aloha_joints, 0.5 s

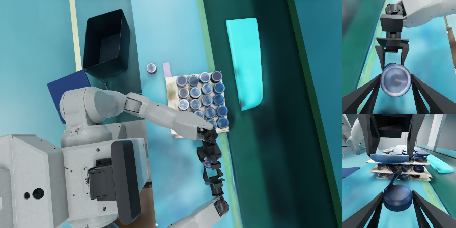R joints -5 -36 26 86 -31 12 76, 450 -103 94, -11 99 -8, 99 11 -1, 57. L joints 7 11 -26 -112 -38 44 86, 437 -71 168, 2 -69 -73, -99 -9 5, 61. Camera 265 81 1216, 2 11 -99, 99 -14 0
[0.128, 0.189, -0.459, -1.960, -0.671, 0.760, 1.502, 0.67, -0.093, -0.629, 0.450, 1.505, -0.535, 0.202, 1.327, 0.64]

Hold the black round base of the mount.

[0.164, 0.216, -0.479, -1.942, -0.637, 0.797, 1.529, 0.22, -0.090, -0.627, 0.449, 1.507, -0.537, 0.203, 1.323, 0.18]
